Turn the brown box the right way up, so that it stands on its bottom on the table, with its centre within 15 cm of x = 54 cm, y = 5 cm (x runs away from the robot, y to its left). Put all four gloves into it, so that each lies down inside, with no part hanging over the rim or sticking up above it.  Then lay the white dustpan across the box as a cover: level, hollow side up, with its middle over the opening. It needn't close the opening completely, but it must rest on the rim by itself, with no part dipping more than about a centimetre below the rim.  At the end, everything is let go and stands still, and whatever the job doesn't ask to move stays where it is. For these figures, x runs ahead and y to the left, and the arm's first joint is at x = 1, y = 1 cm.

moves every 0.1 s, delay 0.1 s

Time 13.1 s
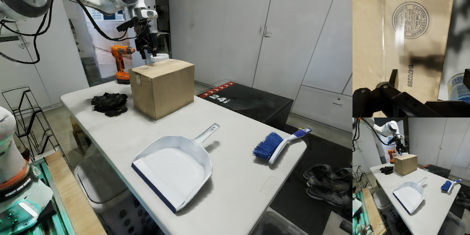C533 R465559474518596480431527567089e394495383

R508498502498503495500
R507500502498502495500
R505503502498502496500
R503504502499501497500
R501503502
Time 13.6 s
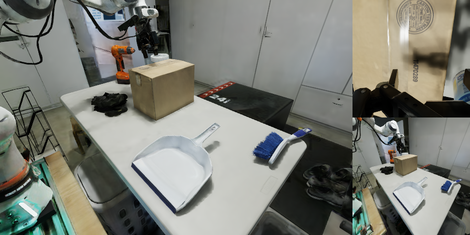C533 R467558474521595478433531568089e395496384

hold
R499498501
R500497500
R500498499
hold
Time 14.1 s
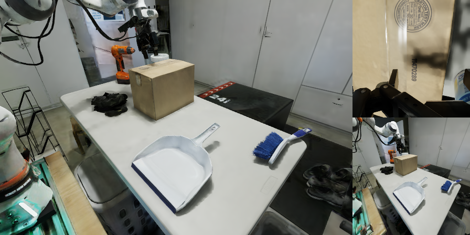C533 R467559474523595477434532568089e395497385

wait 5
R502512496
R505525492
R509532488
R511534484501499502500
R516518478505500505500
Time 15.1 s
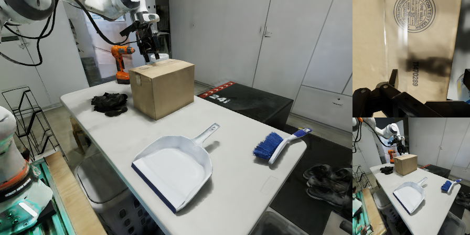C533 R469564473523595477434532568089e395496384

R520502473509499509500
R523487469513499513500
R524479465516499515500
R525478464517499516500
R524481465517499516500
